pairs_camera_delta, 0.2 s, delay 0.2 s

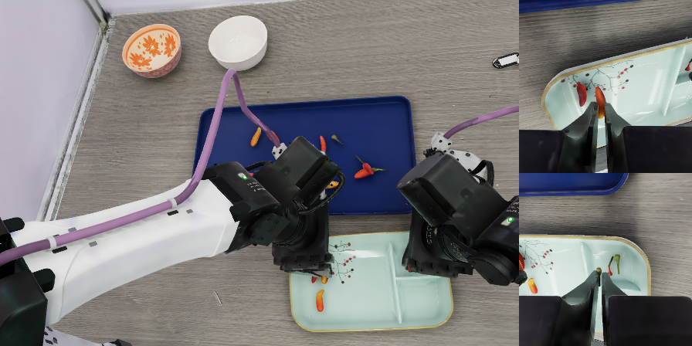R 209 116 659, -7 8 99, 99 15 5, 4. L 90 131 679, 47 29 83, 88 -13 -45, 8. Camera 704, -20 -45 -87

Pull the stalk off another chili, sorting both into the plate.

R: position x=+6 y=+2 z=+3 rotation rx=+0.3 ry=+1.8 rz=-1.0 grip=-4 | L: position x=+1 y=+0 z=+4 rotation rx=+0.6 ry=-0.6 rz=-0.1 grip=-3
